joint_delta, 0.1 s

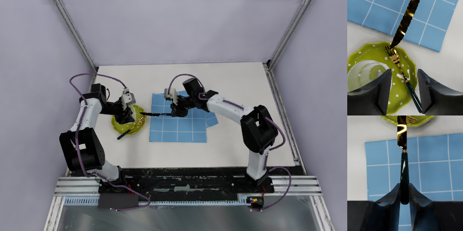R joints 37 110 81 -19 -37 -33, 329 56 124, 6 81 -59, 100 -8 -1, 14. L joints 11 89 67 -59 49 76, 308 257 141, 24 -73 -64, -94 -34 3, 41. Camera -162 26 955, 50 3 -87, 0 -100 -3

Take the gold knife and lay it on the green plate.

R500500500500500500486 L449603627376559640499
